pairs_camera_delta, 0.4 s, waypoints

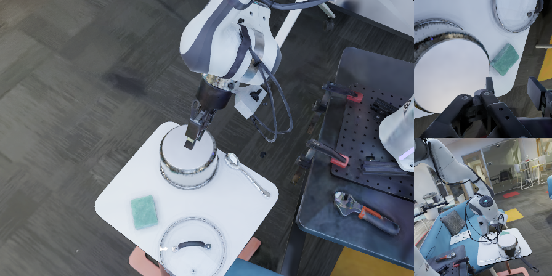R -32 6 888, -35 77 53, -35 42 -84, 45. Camera 974, 0 -50 -87

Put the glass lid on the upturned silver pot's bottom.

position x=-3 y=+144 z=-49 rotation rx=+19.7 ry=-0.3 rz=-22.7 grip=-1
